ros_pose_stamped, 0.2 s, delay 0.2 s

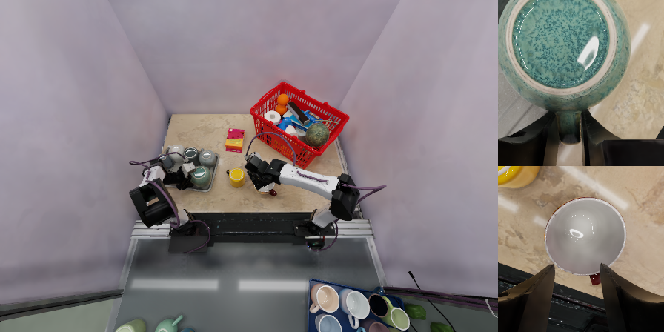R 203 -52 138, 43 12 -89, 50 -86 13, 52. L 230 323 65, 33 -61 -71, -85 -52 5, 20. Camera -164 18 969, 48 0 -88, -1 -100 0
right_pose: {position: {x: 0.2027, y: -0.0517, z: 0.1378}, orientation: {x: 0.936, y: 0.267, z: 0.231, w: 0.004}}
right_gripper: {position: 0.0518}
left_pose: {position: {x: 0.2300, y: 0.3235, z: 0.0648}, orientation: {x: 0.812, y: -0.445, z: 0.318, w: 0.205}}
left_gripper: {position: 0.0198}

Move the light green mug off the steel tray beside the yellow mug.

right_pose: {position: {x: 0.1954, y: -0.0488, z: 0.1349}, orientation: {x: 0.939, y: 0.269, z: 0.213, w: -0.010}}
right_gripper: {position: 0.0522}
left_pose: {position: {x: 0.2056, y: 0.2949, z: 0.1189}, orientation: {x: 0.796, y: -0.467, z: 0.317, w: 0.220}}
left_gripper: {position: 0.0000}
